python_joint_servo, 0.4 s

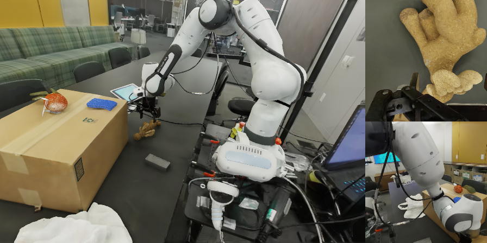R joints -32 47 12 -110 -18 155 -94, 564 -196 102, -1 1 -100, -100 7 1, 84. Camera 170 656 685, 18 -84 -52, -95 -29 14
arm.servo_j([-0.561, 0.826, 0.203, -1.915, -0.320, 2.710, -1.634])
arm.gripper.move(0.084)

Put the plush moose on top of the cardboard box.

arm.servo_j([-0.543, 0.943, 0.168, -1.844, -0.333, 2.769, -1.663])
arm.gripper.move(0.085)
